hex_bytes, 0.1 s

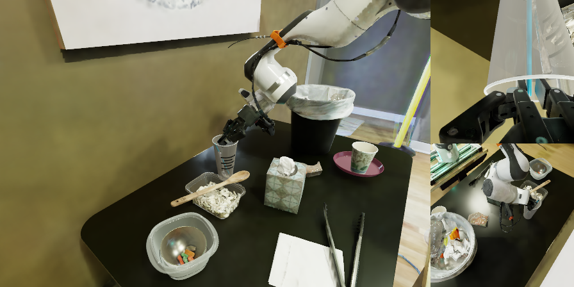R 14 397 771, -71 67 -21, 27 0 -96, 19. Camera 562, -1 46 89, 100 3 0

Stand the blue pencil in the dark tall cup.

7A980277E800800800C87
